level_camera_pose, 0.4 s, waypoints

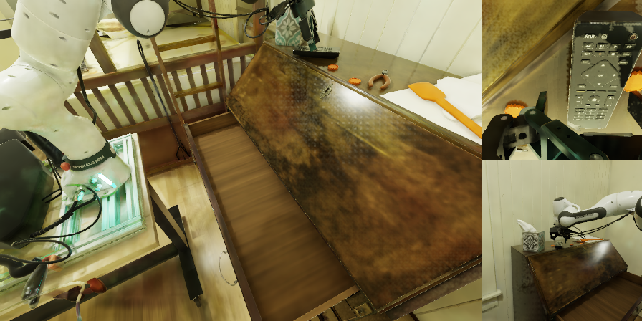R 249 244 787, 41 89 -19, 39 2 92, 82. Camera 536, -7 72 69, 100 9 0
R562561447541589481539502592082

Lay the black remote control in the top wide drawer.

R564566448543588481539500592082
